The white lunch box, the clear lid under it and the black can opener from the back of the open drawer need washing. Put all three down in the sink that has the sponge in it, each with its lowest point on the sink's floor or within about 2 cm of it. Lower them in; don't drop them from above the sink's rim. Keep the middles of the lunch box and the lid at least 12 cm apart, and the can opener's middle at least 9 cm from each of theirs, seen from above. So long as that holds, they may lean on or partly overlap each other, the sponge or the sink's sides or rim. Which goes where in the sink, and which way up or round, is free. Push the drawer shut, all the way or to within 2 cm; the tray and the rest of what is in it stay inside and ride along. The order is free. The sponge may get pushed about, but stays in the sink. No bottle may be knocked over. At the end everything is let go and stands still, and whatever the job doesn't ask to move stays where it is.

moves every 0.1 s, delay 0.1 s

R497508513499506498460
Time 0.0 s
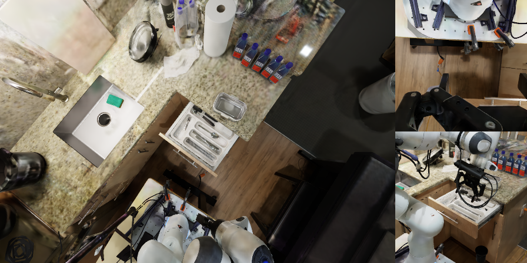C584 R507674171467593483416480549085e448593098

R494516527499513497460
R489529548498522495460
R485539564498529493460
R482546573497534492464
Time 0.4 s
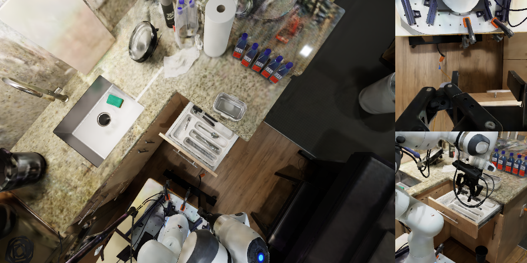C584 R506678179469594486422483560057e449592101

R481549577496537492474
R481550578496538492484
R482550579496538492494
R482550579496539492500
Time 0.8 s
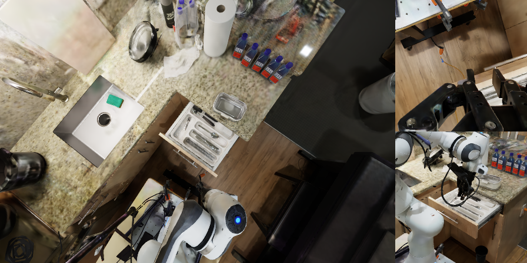C584 R500692201474596493446491584026e452588112

R482549580497539493500
R482548581497539493500
R483547583497539493500
R483550580497539493500
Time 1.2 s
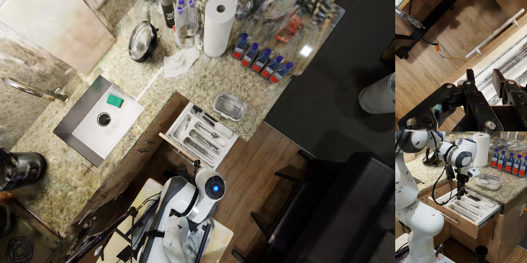C584 R495706223482598499481498598026e459586128

R484553577497539493500
R486560566497538493500
R488565558497538493500
R489567544497536493500
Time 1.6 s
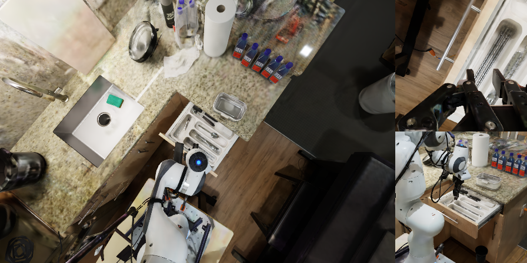C584 R489722243491600502519500598026e468589148

R490567534497535493500
R493557523498529494500
R496547516499523495500
R497528507500515497500
